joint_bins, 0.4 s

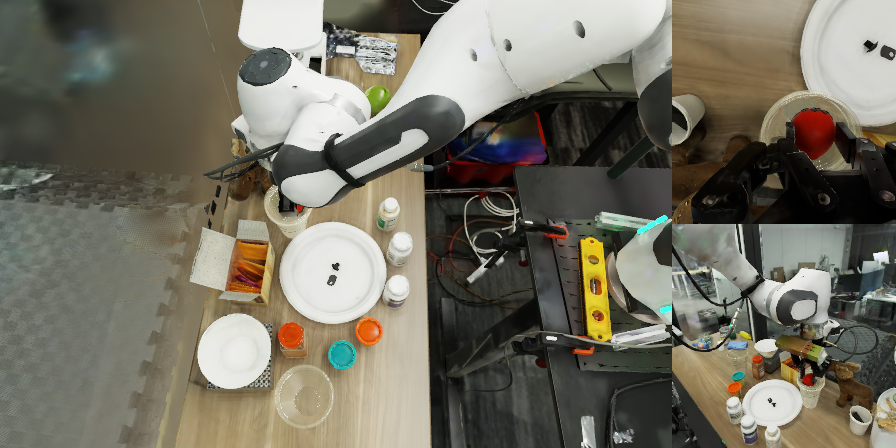R joints 2 44 -12 -92 10 135 -20, 684 -92 123, -2 0 -100, -9 100 0, 37. Camera 571 318 854, 3 -45 -89, -100 -7 0

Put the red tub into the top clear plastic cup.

127 133 129 130 129 131 127 2
